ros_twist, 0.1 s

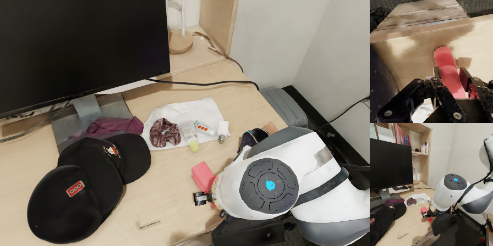R 484 193 60, 32 -13 -94, 37 93 0, 36. Camera 316 398 686, 51 -33 -79, -54 -84 0

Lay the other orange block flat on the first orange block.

twist: {linear: {x: -0.008, y: -0.004, z: -0.044}, angular: {x: 0.00, y: 0.00, z: 0.00}}
gripper: {position: 0.024}
